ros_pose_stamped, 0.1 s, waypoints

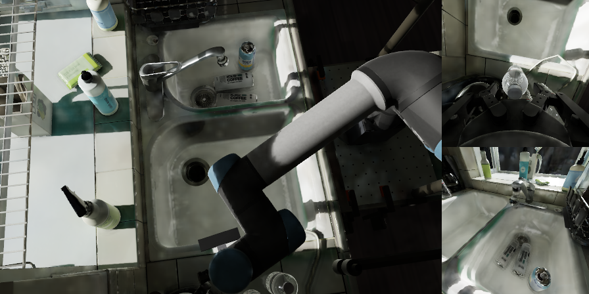R 582 433 363, 0 0 -100, -98 -18 0, 85. Camera 596 414 1309, -4 -30 -95, -99 13 0
pose: {position: {x: 0.5825, y: 0.4333, z: 0.3626}, orientation: {x: 0.767, y: -0.642, z: -0.001, w: 0.001}}
gripper: {position: 0.0849}

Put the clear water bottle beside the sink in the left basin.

pose: {position: {x: 0.5828, y: 0.4313, z: 0.3536}, orientation: {x: 0.768, y: -0.641, z: 0.002, w: 0.004}}
gripper: {position: 0.0600}
